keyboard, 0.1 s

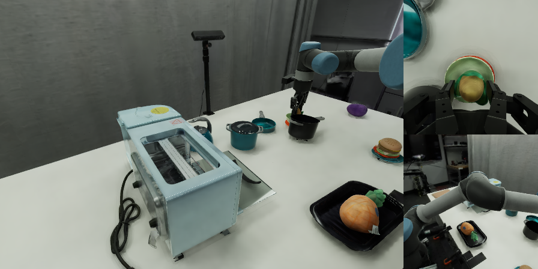R 441 437 940, 0 100 -1, 71 0 70, 46. Camera 508, -1 51 86, 100 2 0

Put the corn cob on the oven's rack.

> r4 x40
